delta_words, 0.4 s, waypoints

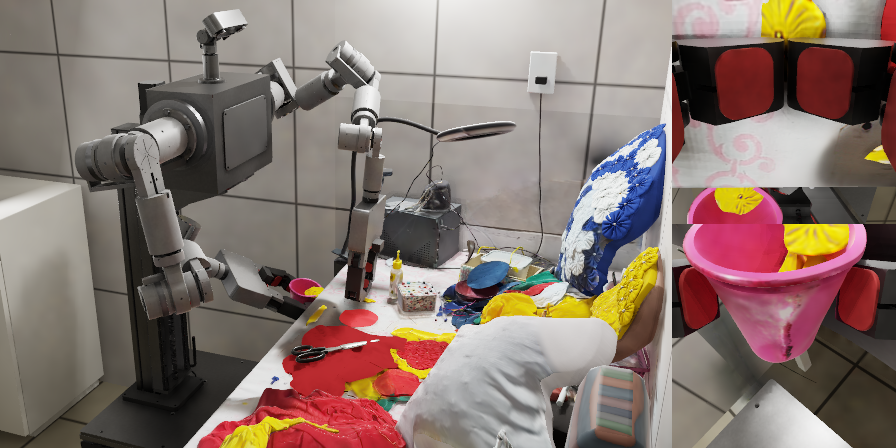R -88 944 1945, 72 51 47, 39 25 -88, 56. L 61 896 1843, -10 100 -2, -36 -5 -93, 1. Camera 890, 0 34 94, 100 0 0

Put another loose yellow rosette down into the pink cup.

R close 11 L left 18 away 18 tipaway 2 tipleft 1 close 1
